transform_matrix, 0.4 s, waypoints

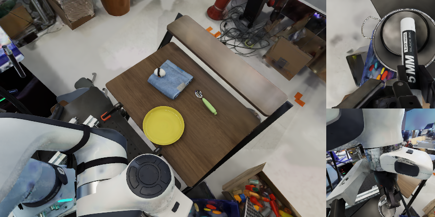R 226 -264 149, -8 -9 -99, 46 88 -12, 17. Camera 245 -275 821, 27 33 -91, 77 -64 0
matrix: -0.886 0.458 -0.080 0.226 0.464 0.881 -0.094 -0.264 0.028 -0.120 -0.992 0.149; gripper: 0.017

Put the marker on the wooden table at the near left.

matrix: -0.825 0.512 -0.238 0.297 0.513 0.856 0.062 -0.120 0.236 -0.071 -0.969 0.130; gripper: 0.000
